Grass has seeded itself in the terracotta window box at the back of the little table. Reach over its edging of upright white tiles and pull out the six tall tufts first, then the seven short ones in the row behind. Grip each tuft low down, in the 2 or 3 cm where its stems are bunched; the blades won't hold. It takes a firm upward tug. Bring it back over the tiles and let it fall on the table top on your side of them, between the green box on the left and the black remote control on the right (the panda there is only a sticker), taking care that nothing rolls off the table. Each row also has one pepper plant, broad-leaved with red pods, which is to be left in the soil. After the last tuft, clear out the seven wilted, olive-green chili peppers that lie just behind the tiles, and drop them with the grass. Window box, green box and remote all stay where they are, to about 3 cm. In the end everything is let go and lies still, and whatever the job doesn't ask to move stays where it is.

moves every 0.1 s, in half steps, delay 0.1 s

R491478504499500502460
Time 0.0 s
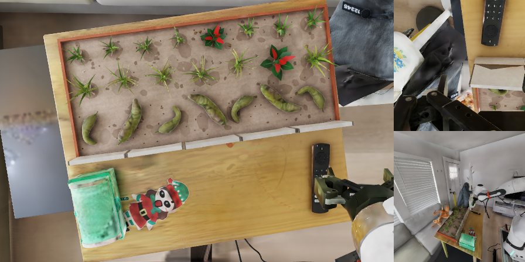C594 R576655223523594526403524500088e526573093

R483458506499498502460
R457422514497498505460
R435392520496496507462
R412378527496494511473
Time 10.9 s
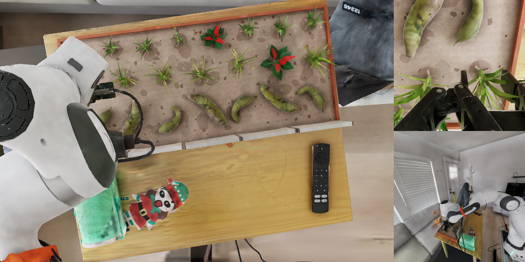C594 R454679258499600507401500487044e508590148

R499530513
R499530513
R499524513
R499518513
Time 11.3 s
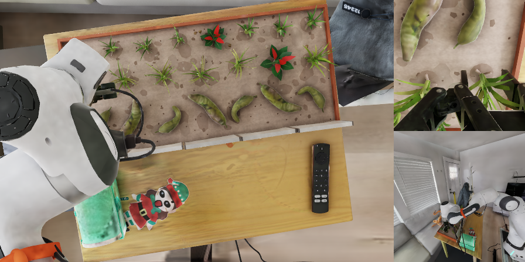C594 R454682258499600507401500487044e508590149

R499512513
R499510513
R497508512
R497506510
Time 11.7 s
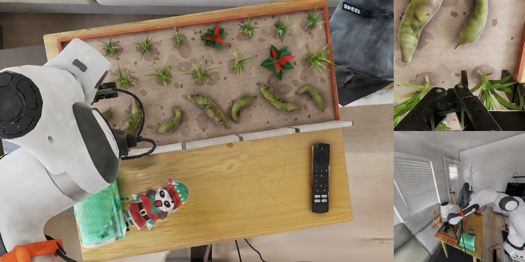C594 R455684259499600507401500487044e508591149

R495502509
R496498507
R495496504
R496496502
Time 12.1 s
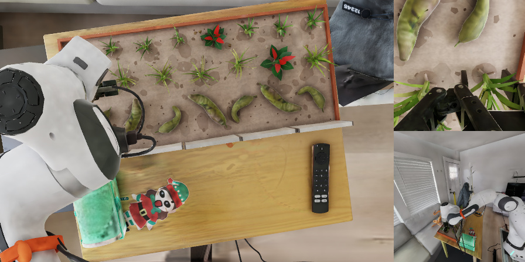C594 R454685260499600507401500487045e508591150

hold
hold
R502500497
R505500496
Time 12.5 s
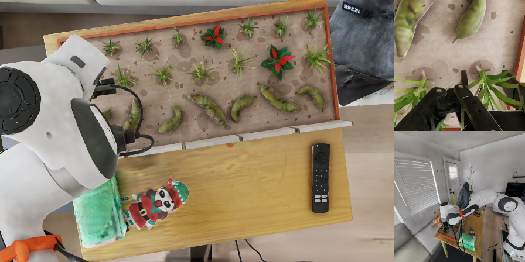C594 R454684260499600508401500487045e507592150

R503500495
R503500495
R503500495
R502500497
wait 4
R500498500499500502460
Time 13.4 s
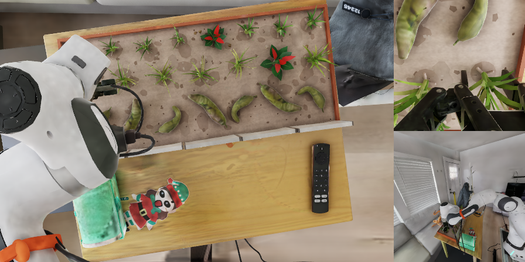C594 R454684260499600507401500487045e507592150

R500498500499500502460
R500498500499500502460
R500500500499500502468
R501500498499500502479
